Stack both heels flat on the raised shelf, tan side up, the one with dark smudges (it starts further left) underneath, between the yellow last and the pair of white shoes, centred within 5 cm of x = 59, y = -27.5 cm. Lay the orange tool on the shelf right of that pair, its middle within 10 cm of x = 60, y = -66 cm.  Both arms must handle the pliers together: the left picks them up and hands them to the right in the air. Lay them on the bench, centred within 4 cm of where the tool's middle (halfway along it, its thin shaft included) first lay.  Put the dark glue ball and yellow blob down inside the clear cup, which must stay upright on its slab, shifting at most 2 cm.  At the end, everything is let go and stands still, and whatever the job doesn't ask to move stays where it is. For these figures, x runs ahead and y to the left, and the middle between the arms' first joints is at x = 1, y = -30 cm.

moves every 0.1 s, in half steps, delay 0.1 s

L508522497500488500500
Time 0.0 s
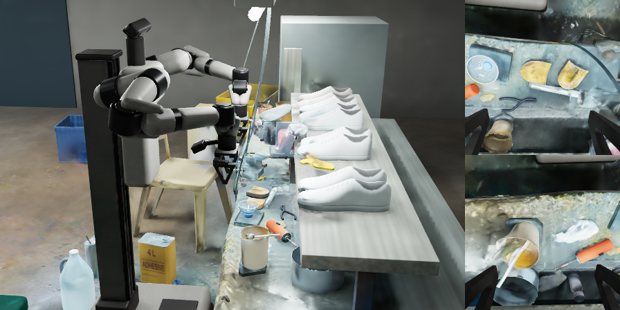C520 R496659644499600498512502599089e431594592 L506660742499600504504496600089e453596804

L515546492502476500500
L521570486502454500500
L518582480502440500500e505548489
L514580478502434500500e507542487
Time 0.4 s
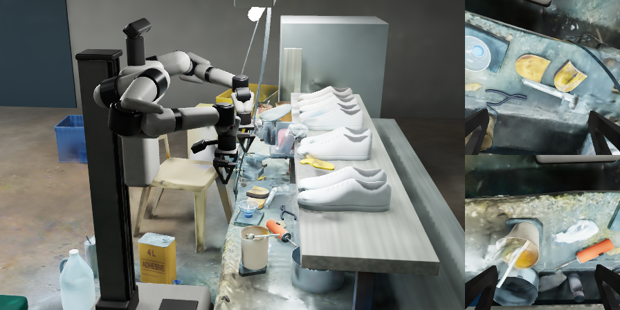C520 R496659644499600498512502599089e431594592 L511670741499600506479494598089e453602803

L518568478502432498500
L528556483503430494500
L510566483502430500500
L502570484502430502500e511550471
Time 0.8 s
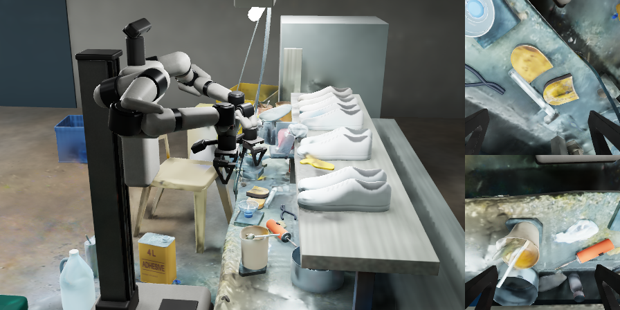C520 R496659644499600498512502599089e431594592 L516683739499600508434493575089e454613800

L509564487502428500500e521540466
L519554492504426496500
L536548494503424490500
L516562496502424496500
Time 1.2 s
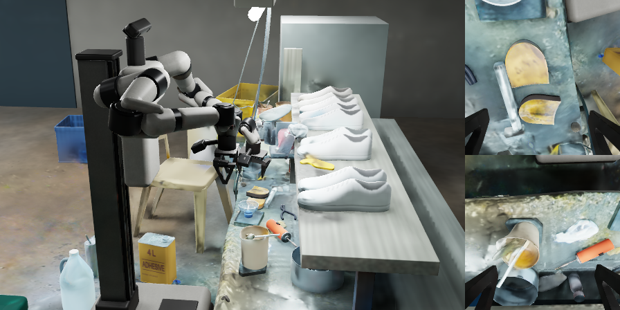C520 R496659644499600498512502599089e431594592 L520696739496599510405494530089e457624793

L502572500502422502500e525546447
L505568512502420500500e529534449
L520556520503422494500
L529542543505422491500
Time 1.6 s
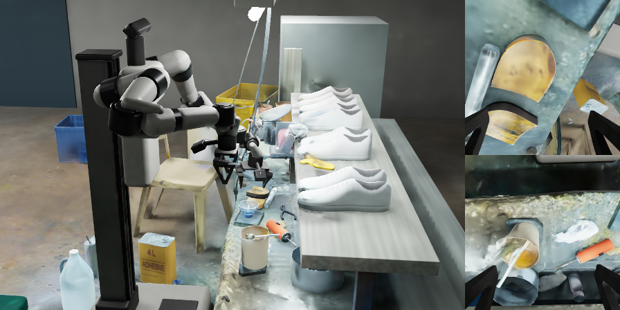C520 R496659644499600498512502599089e431594592 L520710742491599509404493473089e460634783

L520540556504422496500
L505530566504432498500
L501516572504442498500
L499508552502464498500
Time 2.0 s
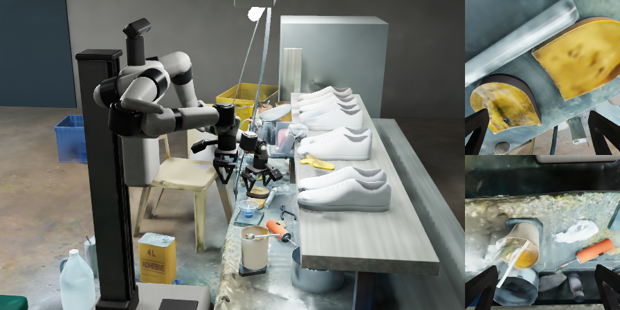C520 R496659644499600498512502599089e431594592 L525716755490599508430499429089e460641777

L498510536500480500500
L493510513500494500500
L496506504
Le502494504
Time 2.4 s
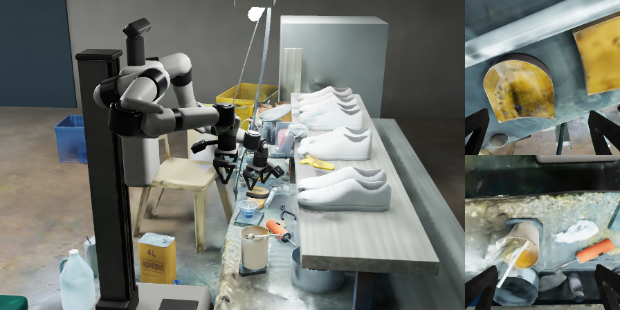C520 R496659644499600498512502599089e431594592 L524717761489599507440499420089e459643776

Le504492504
L502496498
L504496502
hold
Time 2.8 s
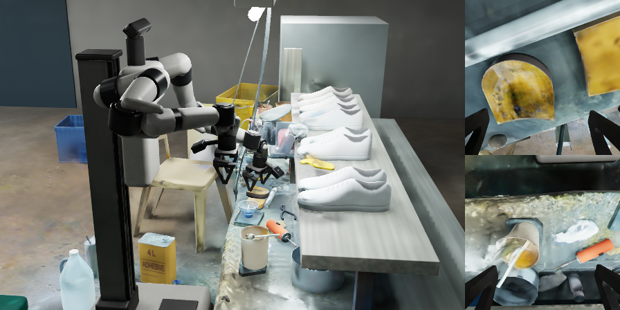C520 R496659644499600498512502599089e431594592 L524718762490599507440500420089e459643777

hold
L500500496
hold
hold
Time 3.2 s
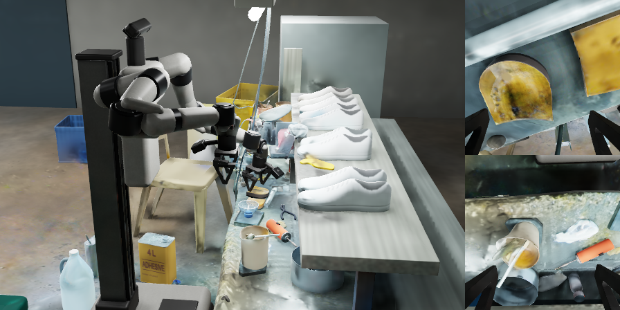C520 R496659644499600498512502599089e431594592 L524718761490599507440499420089e459642777

hold
hold
L508508517501504494500
L518514534503508486500
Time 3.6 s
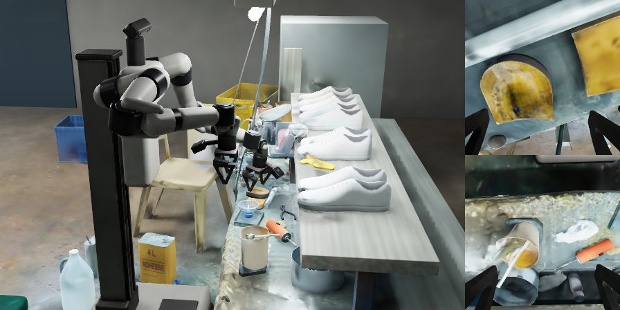C520 R496659644499600498512502599089e431594592 L525718761491599507440500420089e459643777

L513528531501506488500
L500540516501506492500
L496540500
L496536502
